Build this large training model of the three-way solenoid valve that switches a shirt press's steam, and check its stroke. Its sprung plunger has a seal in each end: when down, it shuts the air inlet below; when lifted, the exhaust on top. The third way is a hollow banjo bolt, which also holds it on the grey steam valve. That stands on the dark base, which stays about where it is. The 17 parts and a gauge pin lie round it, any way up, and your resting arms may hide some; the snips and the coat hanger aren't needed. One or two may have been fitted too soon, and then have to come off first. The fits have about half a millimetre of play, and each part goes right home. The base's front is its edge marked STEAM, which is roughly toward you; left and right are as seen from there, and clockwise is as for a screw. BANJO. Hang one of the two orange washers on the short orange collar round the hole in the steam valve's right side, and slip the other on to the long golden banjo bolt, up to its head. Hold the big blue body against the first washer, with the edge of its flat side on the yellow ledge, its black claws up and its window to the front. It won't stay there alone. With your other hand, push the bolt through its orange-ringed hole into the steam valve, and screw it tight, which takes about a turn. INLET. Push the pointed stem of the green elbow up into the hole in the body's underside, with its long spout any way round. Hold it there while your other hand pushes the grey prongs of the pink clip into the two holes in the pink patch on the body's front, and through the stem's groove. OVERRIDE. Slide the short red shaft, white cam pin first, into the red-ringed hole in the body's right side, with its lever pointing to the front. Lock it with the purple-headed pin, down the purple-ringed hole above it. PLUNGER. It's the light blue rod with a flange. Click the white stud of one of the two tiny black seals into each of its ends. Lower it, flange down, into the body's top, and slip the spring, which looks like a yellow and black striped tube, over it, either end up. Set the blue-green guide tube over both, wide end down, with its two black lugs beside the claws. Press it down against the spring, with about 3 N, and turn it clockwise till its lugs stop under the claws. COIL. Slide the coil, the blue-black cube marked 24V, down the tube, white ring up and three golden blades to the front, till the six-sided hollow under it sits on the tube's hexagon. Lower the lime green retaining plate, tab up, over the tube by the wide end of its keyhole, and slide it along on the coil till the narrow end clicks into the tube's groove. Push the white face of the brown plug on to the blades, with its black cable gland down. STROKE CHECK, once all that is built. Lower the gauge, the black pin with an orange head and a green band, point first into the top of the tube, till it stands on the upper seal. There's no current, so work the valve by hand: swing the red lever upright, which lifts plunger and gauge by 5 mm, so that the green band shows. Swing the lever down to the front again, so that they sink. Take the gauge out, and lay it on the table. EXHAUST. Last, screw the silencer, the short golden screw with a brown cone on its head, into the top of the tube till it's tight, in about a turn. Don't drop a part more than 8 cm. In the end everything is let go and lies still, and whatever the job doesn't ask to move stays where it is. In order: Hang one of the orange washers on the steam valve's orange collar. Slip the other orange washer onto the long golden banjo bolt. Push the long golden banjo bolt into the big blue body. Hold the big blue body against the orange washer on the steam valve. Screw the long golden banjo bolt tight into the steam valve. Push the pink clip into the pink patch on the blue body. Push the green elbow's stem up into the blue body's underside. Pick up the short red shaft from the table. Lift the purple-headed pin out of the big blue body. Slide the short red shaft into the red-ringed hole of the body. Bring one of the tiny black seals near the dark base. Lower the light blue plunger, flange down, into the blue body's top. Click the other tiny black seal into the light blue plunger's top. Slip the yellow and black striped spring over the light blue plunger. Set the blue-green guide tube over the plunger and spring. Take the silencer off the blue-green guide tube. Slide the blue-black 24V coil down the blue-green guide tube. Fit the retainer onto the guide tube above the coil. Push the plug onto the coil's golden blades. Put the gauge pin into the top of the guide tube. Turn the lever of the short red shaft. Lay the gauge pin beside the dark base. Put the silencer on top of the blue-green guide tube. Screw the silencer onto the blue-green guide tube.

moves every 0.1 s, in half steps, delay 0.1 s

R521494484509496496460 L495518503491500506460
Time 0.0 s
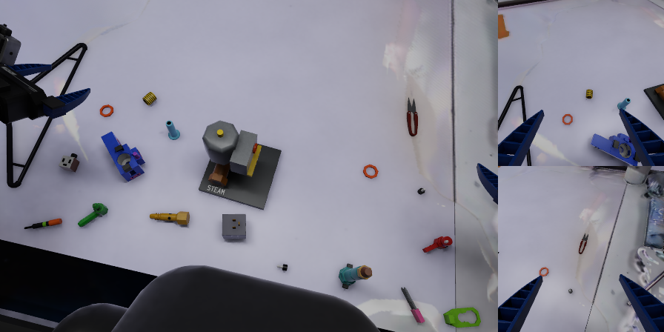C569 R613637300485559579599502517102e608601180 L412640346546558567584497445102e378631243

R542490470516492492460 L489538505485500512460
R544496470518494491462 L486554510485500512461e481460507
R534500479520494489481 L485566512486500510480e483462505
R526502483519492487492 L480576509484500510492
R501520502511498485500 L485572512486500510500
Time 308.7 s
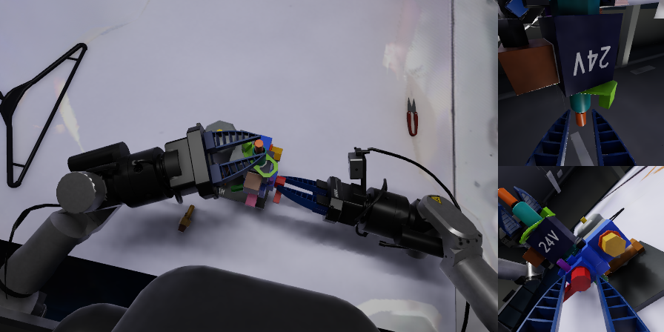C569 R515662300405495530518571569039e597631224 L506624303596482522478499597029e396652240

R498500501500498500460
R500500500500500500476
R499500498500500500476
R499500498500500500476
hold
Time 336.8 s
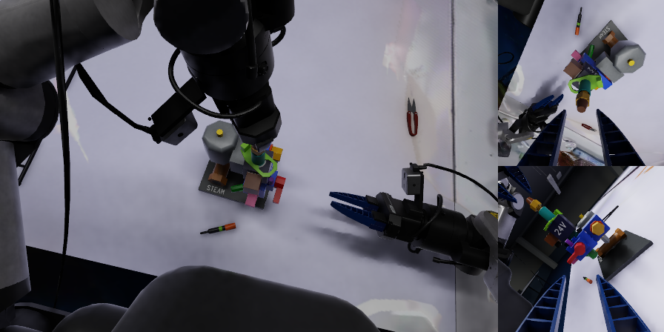C569 R541663291405495530517574565040e601628220 L504616303511599498454506588041e436570290

L505506503504496522500e548464479
L503500503503498512500
hold
hold
hold
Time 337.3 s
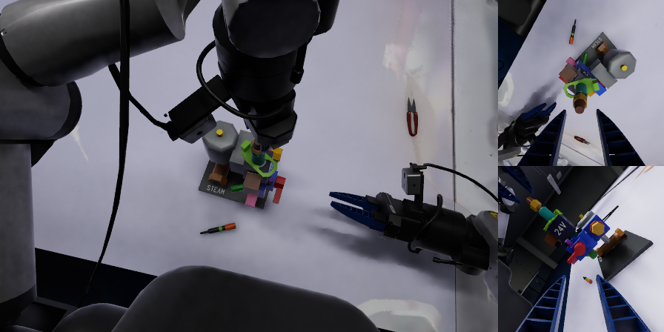C569 R541663291405495530517574565040e601628220 L504617303501600500452501587041e444566288

hold
L500512500499502498500
L500524500499504498500
L498528501
L498516501
L498512501500500500500e495492497
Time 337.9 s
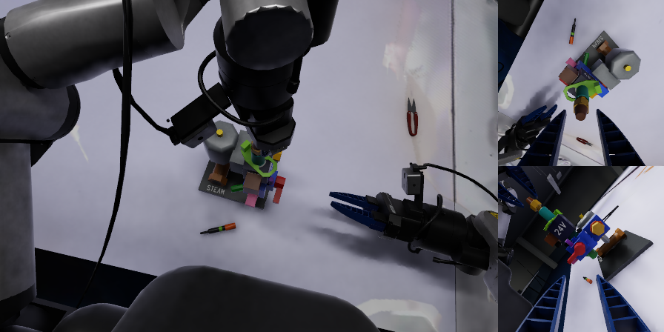C569 R541663291405495530517574565040e601628220 L505621303502600499454502589041e442567288

L501514502e495490495
L499512502
L498512501
L498512501
L498510501
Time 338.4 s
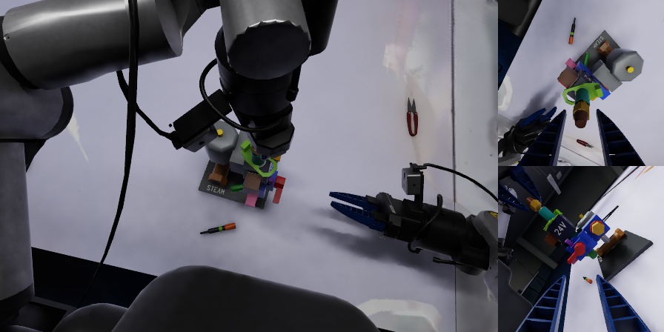C569 R541663291405495530517574565040e601628220 L505625303502600499454501589041e442567288

L501508502
L501508502
L498506501500500500460
L498504501500500500460
L499502502500500500474
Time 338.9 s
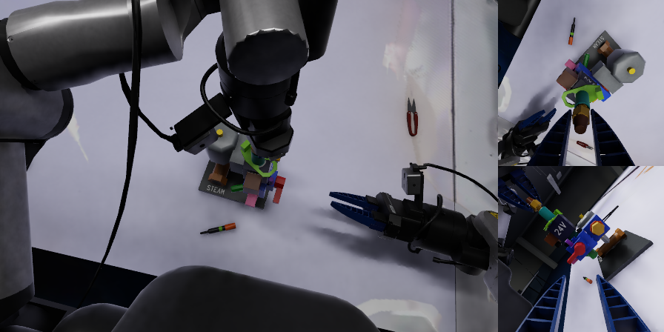C569 R541663291405495530517574565040e601628220 L505626303502600499454501589022e441567289

L501502502500500500479
L501502502500500500479
L501502502500500500479
L501500502
L498500501
L498502501
hold
L498502501502544499490
L498500501502586499490
L500498500502596501490
L502498499502598499490
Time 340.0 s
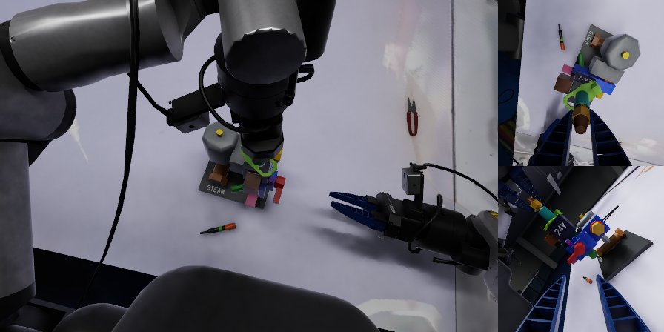C569 R541663291405495530517574565040e601628220 L504626303502600500505500600022e441569290

L502502499502598499490
L500504500502596499490
L500504500502596499490
L500502500502598499490
L500500500500598500490e501494498
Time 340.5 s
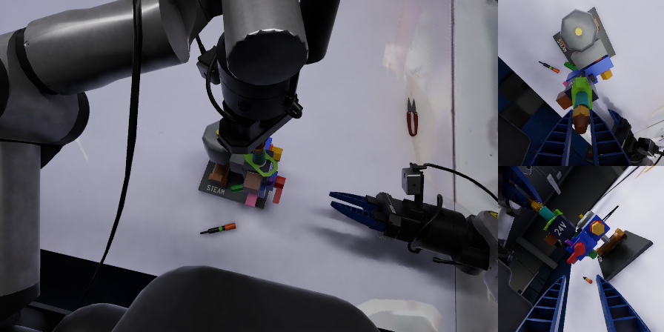C569 R541663291405495530517574565040e601628220 L504626303502600500584498554022e443572291

L500500500500596500490e501490496
L498498501502596499490
L499498498502596499490
L502500499502596499490
L502504499502598499490
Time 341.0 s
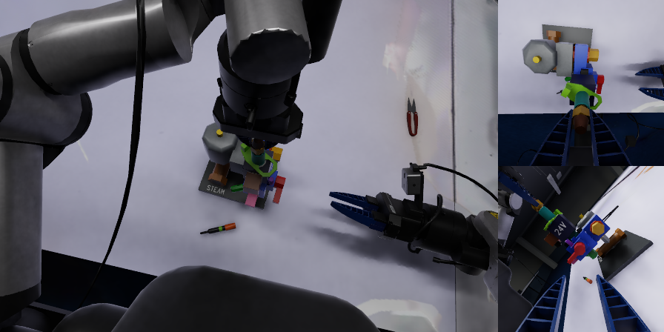C569 R541663291405495530517574565040e601628220 L504627303502600499593498463022e443573291

L502506499502598499490
L499506498502598499490e496496499
L499504498502598499490e495492497
L498500499502596501490
L498498499502596501490
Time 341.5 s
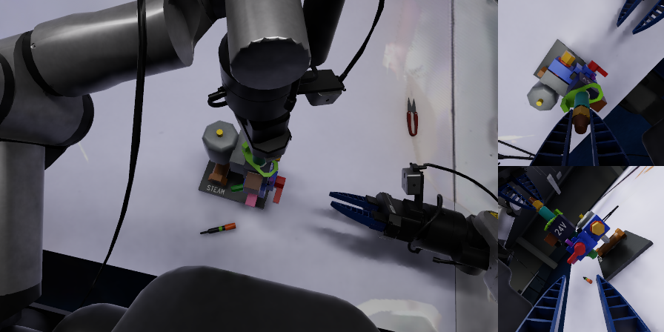C569 R541663291405495530517574565040e601628220 L505627303502600500524499403022e443573291

L499498498500598500490
L499502498500598500490
L501504498502596499490e494498500
L499504498502554499490e495492497
L498500499500510500490
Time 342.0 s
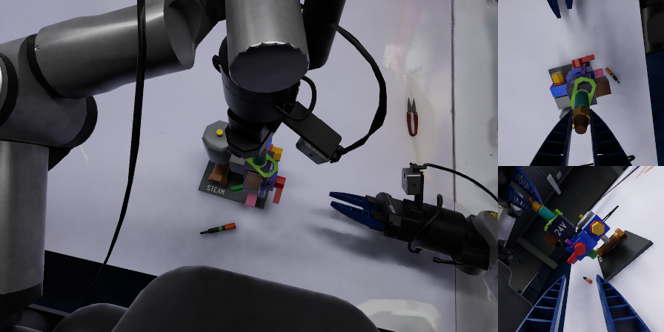C569 R541663291405495530517574565040e601628220 L505628303502600500446501416022e443575291

L498498499
hold
L500500500
hold
hold
hold
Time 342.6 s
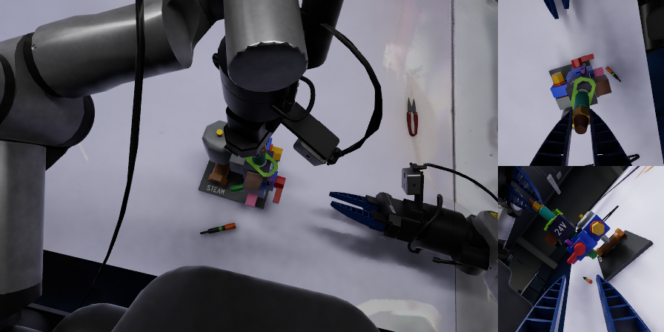C569 R541663291405495530517574565040e601628220 L505628303502600500446501416022e443574291

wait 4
L500500500500500500514
L500500500500500500511
L500500500500500500508
hold
hold
hold
L500500500500454500500
L500500500500410500500
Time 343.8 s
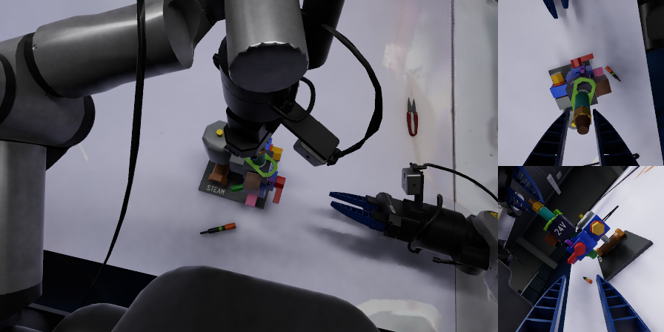C569 R541663291405495530517574565040e601628220 L505628303502600499460500408032e443574291

L501498502500400500500
L501498502498400501500
L499498502498400501500
L499498502500398500500e496474491
L499498502500398500500e495476489
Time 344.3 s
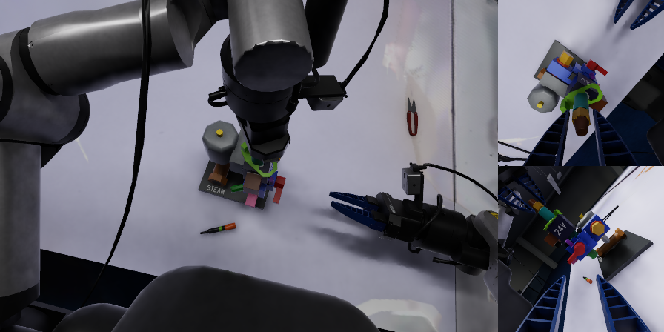C569 R541663291405495530517574565040e601628220 L505628303502600499554498416032e443571290

L497498505498400501500
L499500502498400501500
L499498502500398500500
L499498502500398500500
L499498502498400501500
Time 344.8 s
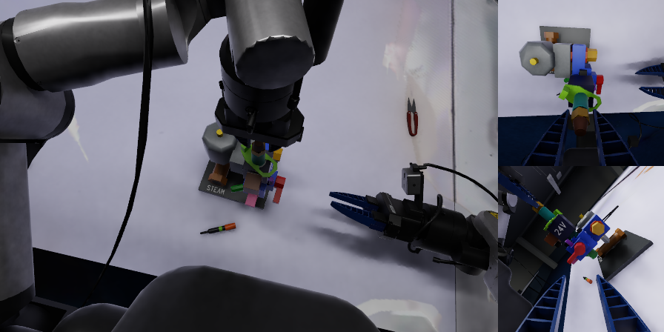C569 R541663291405495530517574565040e601628220 L505628303502600499600498498032e442567288

L499498502498400501500e501502502
L499498502498398501500e499506502
L502500499498400501500
L501500502498400501500
L499498502500444500468
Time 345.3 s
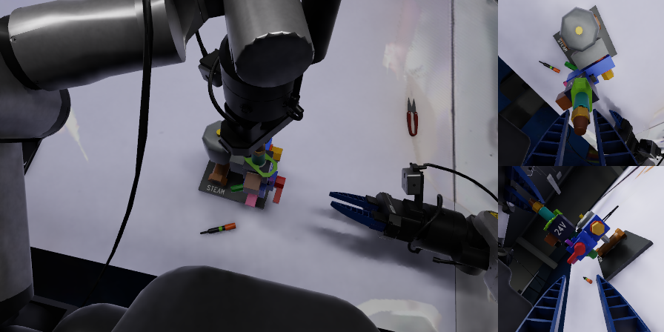C569 R541663291405495530517574565040e601628220 L505628302502600499558500582032e442566288

L499498502500488500468e499506504
L501500502500500500479e499510504
L502500501500500500479
L500500500500500500479
hold
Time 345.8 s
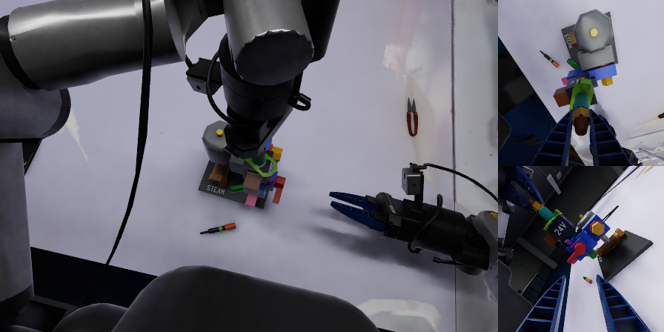C569 R541663291405495530517574565040e601628220 L505628303501600499554500584022e442566288

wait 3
L500500500502534499490
L501502502502566499490
L500502500502574499490
L500502500502574499490
L500500500502576499490
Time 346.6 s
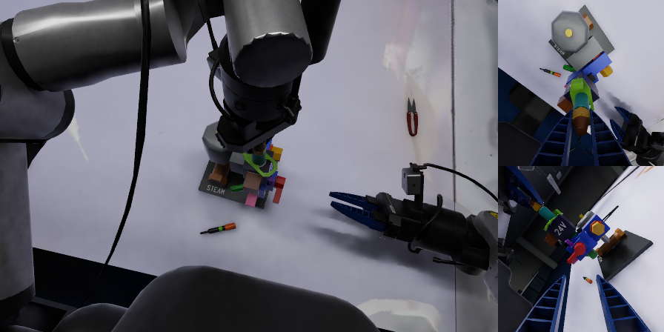C569 R541663291405495530517574565040e601628220 L505628303502600500590498544022e442568289

L500502500500576500490
L501502502500574500490
L502502501502574499490
L502500499502562499490
L500500500502550499490
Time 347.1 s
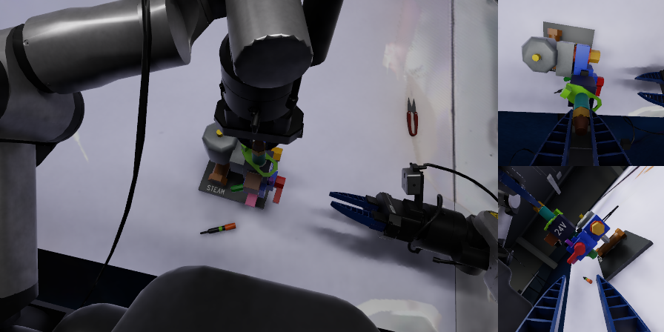C569 R541663291405495530517574565040e601628220 L505628303502600499597498477022e443570290

L500500500502546499490
L500500500500546500490
L500500500500548500490e501490496
L502500499502546499490e498486494
L499498502502544499490
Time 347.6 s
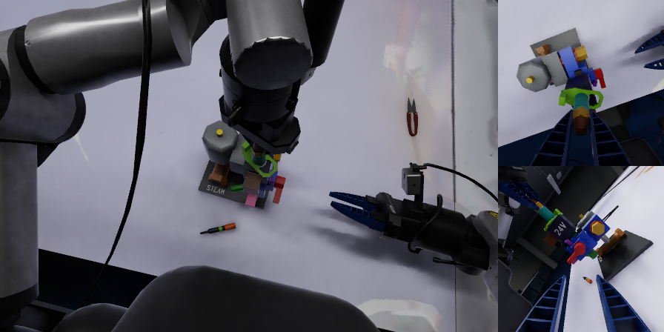C569 R541663291405495530517574565040e601628220 L505628303502600499578498437022e443571290

L500500500500546500490
L501500502502546499490
L502500499502546499490
L500500500502548499490
L502500501502548499490e499490496
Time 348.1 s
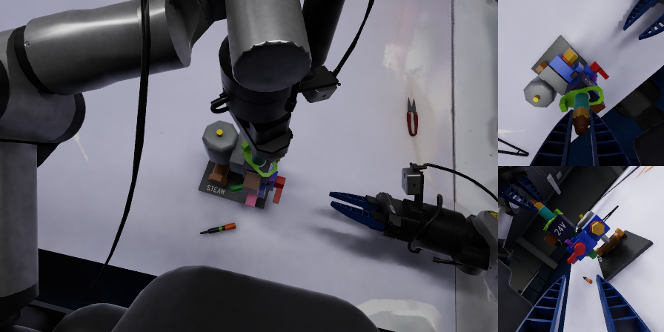C569 R541663291405495530517574565040e601628220 L504628303502600499543499410022e442570290

L502498501500546500490e500488494
L500500500500500500490
L500500500500500500490
L500500500500514500490
hold
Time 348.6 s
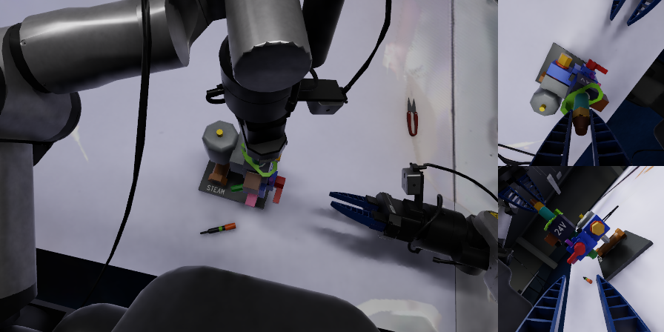C569 R541663291405495530517574565040e601628220 L505628303502600499526499404022e442569290

hold
hold
L500500500500502500517
L500500500500502500517
L500500500500500500514
hold
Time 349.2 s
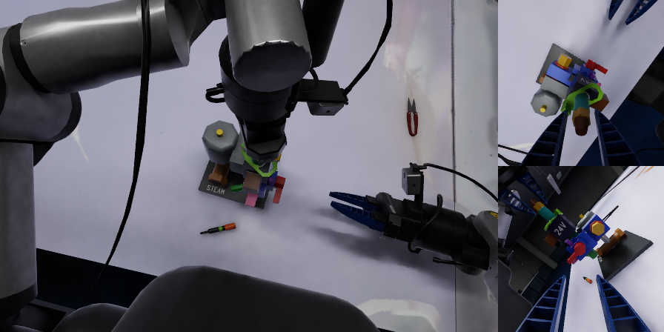C569 R541663291405495530517574565040e601628220 L505628303502600499526499403038e442569289

hold
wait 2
L500490500
L500478500
L502460499
L502450499
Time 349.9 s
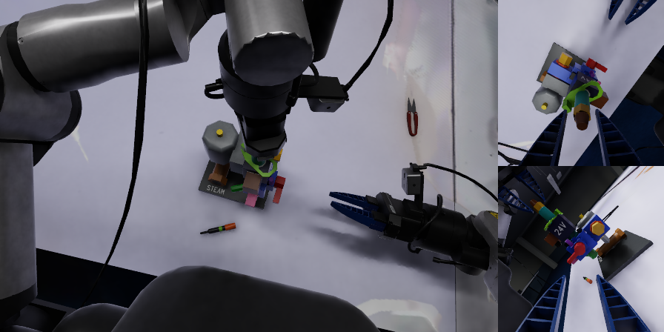C569 R541663291405495530517574565040e601628220 L504624303501600499526499404038e442568289

L484446496
L465444493
L463462493e465472486
L473484493e470478489
L476494496
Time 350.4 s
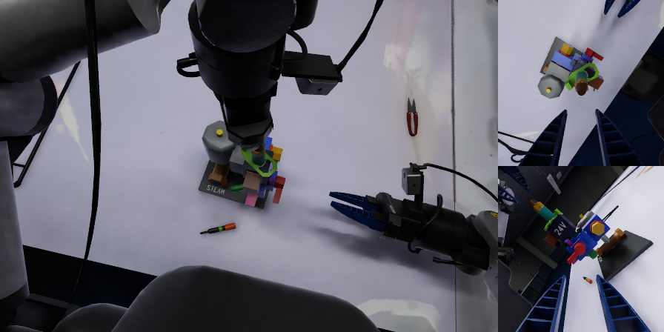C569 R541663291405495530517574565040e601628220 L498614302502600499526498403038e438562286

L481494497
L485496498
L487496497
L487496497
L487496497
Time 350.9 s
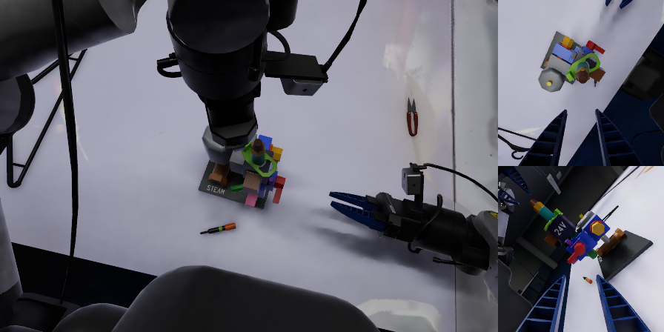C569 R541663291405495530517574565040e601628220 L494613301502600499526499403038e434561286

L486498495
L493498496
hold
hold
hold
